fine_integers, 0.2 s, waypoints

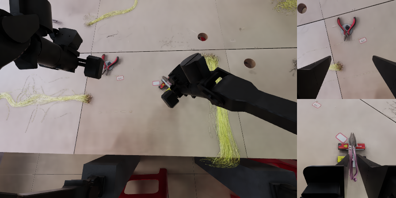R 402 33 52, 42 42 -81, 71 -70 0, 12. L 418 358 171, 31 0 -95, -21 -98 -7, 86. Camera 200 106 531, 28 6 -96, 2 -100 -6
40237,3292,5237,-25643,-10752,-8399,1191,41836,35792,17073,-30518,3369,-4789,8600

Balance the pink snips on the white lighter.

40781,3965,3852,-25671,-10606,-8327,0,41828,35788,17071,-30554,3324,-4754,8600
